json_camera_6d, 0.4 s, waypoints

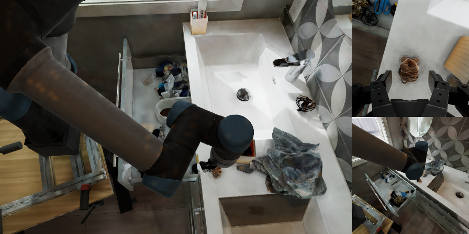R 137 157 739, 3 44 90, 93 -35 14, 52. Camera 794, 0 -45 -89
{"arm": {"position": [0.137, 0.157, 0.739], "rotation": [-0.375, -0.830, 0.414, 0.927, -0.348, 0.141], "gripper": 0.052}}

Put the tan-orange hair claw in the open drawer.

{"arm": {"position": [0.137, 0.171, 0.768], "rotation": [-0.374, -0.831, 0.412, 0.927, -0.346, 0.143], "gripper": 0.052}}
